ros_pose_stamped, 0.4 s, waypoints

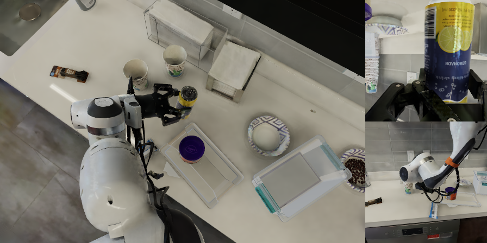R 633 207 149, 57 -76 -31, 80 60 0, 59. Camera 298 95 959, 31 11 -94, 35 -94 1
pose: {position: {x: 0.6327, y: 0.2068, z: 0.1491}, orientation: {x: 0.364, y: 0.722, z: -0.263, w: 0.526}}
gripper: {position: 0.0586}

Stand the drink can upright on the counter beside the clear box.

pose: {position: {x: 0.6468, y: 0.2567, z: 0.1192}, orientation: {x: 0.325, y: 0.696, z: -0.273, w: 0.579}}
gripper: {position: 0.0189}
